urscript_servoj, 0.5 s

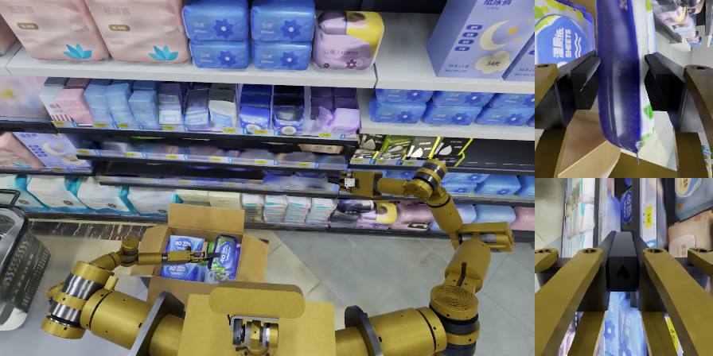R joints -40 39 75 -116 69 92 -46, 545 -231 729, 52 49 -70, 80 0 60, 0. L joints 81 52 -49 -65 -131 37 31, 359 242 335, 25 -85 -46, -3 -48 88, 32. Camera -130 -27 1728, 56 4 -83, 6 -100 0
servoj([-0.7032, 0.6759, 1.3033, -2.0250, 1.2106, 1.6084, -0.7973]) # right
rq_move(255) # right
servoj([1.4114, 0.9161, -0.8628, -1.1409, -2.2820, 0.6383, 0.5336]) # left
rq_move(165) # left

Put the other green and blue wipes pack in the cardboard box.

servoj([1.3878, 1.0064, -0.9102, -0.9625, -2.2904, 0.7283, 0.6435]) # left
rq_move(255) # left
